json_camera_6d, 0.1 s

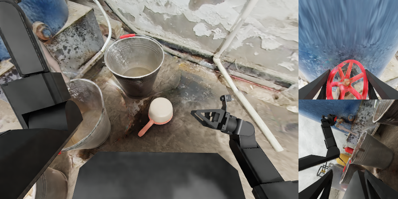R 175 50 492, -94 -34 4, -1 12 99, 55. L -461 -307 382, -69 -47 55, 70 -62 34, 58. Base. Camera 823, -1 -50 -87
{"right": {"position": [0.175, 0.050, 0.492], "rotation": [0.340, -0.933, 0.117, -0.006, 0.122, 0.992], "gripper": 0.055}, "left": {"position": [-0.461, -0.307, 0.382], "rotation": [-0.186, -0.623, -0.760, 0.703, -0.625, 0.341], "gripper": 0.058}, "base": [0.000, 0.000, 0.000]}

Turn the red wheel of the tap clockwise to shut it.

{"right": {"position": [0.175, 0.050, 0.492], "rotation": [0.340, -0.933, 0.116, -0.005, 0.122, 0.993], "gripper": 0.056}, "left": {"position": [-0.461, -0.304, 0.378], "rotation": [-0.146, -0.637, -0.757, 0.795, -0.531, 0.293], "gripper": 0.043}, "base": [0.000, 0.000, 0.001]}
